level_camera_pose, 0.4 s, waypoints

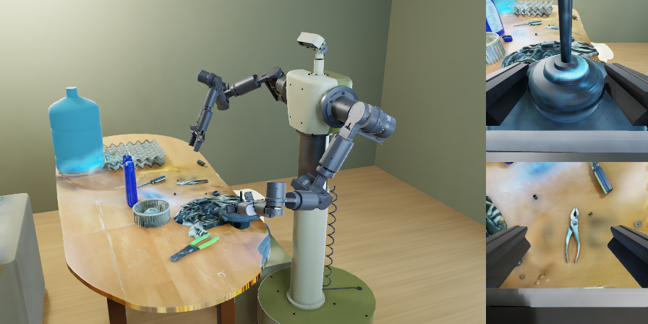R -241 687 2065, -35 92 -14, -34 1 94, 78. L -9 744 1557, -32 36 88, 94 -1 34, 73. Camera 871, 0 34 94, 100 0 0
R440672766465592486466501594078 L498686639468536588594499534073

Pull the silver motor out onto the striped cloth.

R431677734447579468459509591078 L498686639468536588594499534032
